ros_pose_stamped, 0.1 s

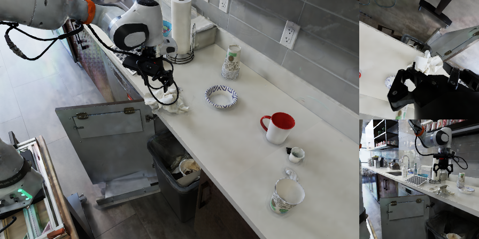R 591 -13 166, 2 -1 -100, -47 88 -2, 88. Camera 249 -712 832, 37 56 -74, 84 -54 1
pose: {position: {x: 0.5907, y: -0.0126, z: 0.1658}, orientation: {x: -0.240, y: 0.971, z: -0.006, w: 0.008}}
gripper: {position: 0.0884}

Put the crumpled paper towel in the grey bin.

pose: {position: {x: 0.6606, y: 0.0302, z: 0.1549}, orientation: {x: -0.379, y: 0.925, z: 0.001, w: 0.001}}
gripper: {position: 0.0881}
